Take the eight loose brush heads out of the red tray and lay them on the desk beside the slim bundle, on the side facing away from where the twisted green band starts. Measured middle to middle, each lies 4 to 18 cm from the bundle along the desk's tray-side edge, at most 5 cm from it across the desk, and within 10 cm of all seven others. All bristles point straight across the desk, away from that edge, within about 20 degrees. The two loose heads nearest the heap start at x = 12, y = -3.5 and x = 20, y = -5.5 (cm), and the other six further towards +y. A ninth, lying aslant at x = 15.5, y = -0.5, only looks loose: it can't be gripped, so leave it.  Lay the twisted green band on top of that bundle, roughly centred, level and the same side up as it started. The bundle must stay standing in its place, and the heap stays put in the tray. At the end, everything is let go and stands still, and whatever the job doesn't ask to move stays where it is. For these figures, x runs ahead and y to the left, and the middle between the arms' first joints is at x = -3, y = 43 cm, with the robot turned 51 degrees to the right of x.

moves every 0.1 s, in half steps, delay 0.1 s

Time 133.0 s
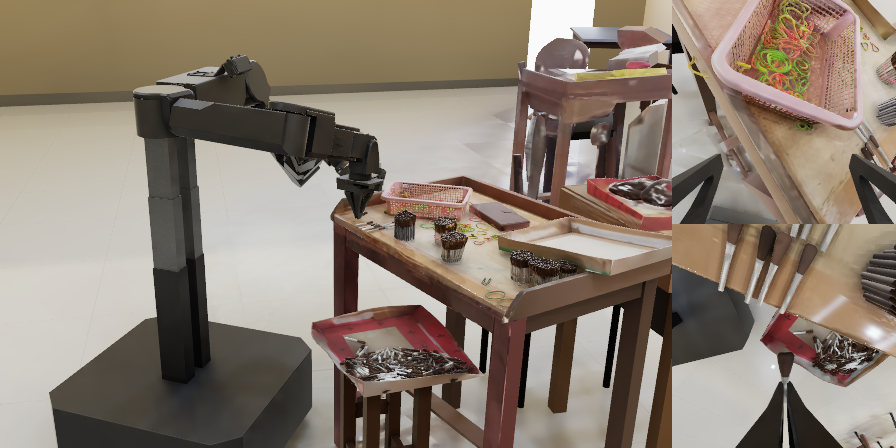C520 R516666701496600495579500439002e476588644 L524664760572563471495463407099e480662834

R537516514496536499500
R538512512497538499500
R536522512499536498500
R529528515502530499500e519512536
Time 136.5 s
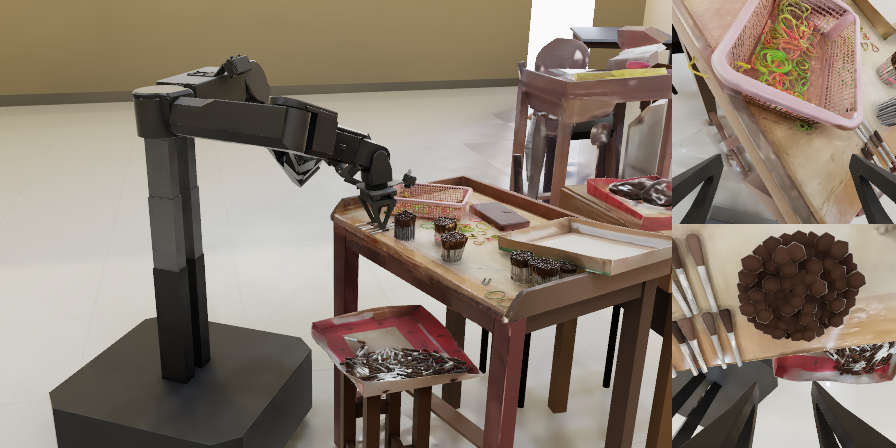C520 R528668694510599504537500407042e475586643 L524664760572563471495463407099e480662834

R518482434508514480500e455514440
R523484428508516480500e453520442
R510492458509512490500
R511494455505510490500
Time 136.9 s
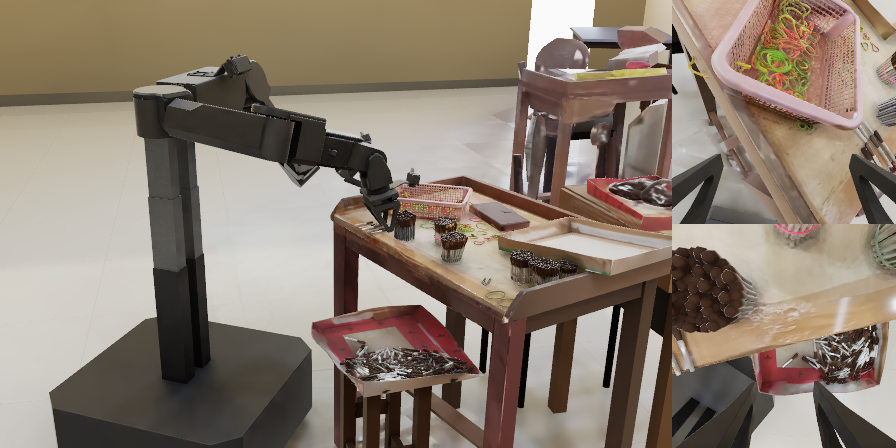C520 R532666680524597506528499404044e467588632 L524664760572563471495463407099e480662834

R526488448506512483500
R529490428506516481500
R519494436504516488500
R520492444504514488500e473518472
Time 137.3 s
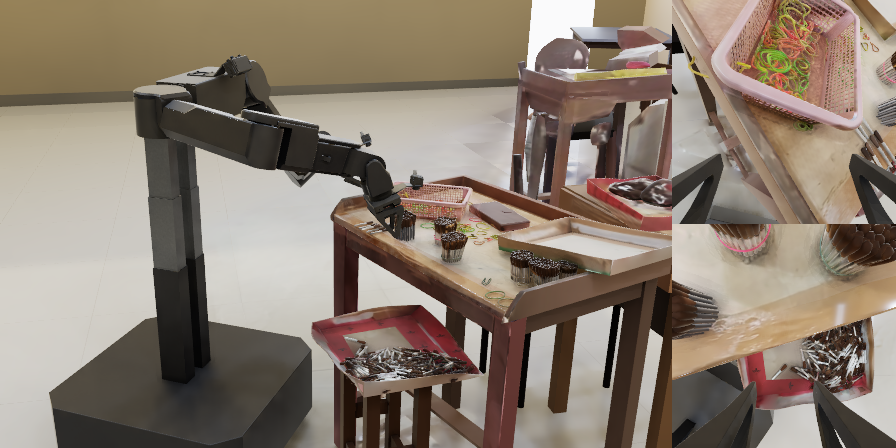C520 R536665671534594507521500402044e462590627 L524664760572563471495463407099e480662834

R529488445504512482500
R532492429506518481500
R519494436504516488500
R521490441503514486500
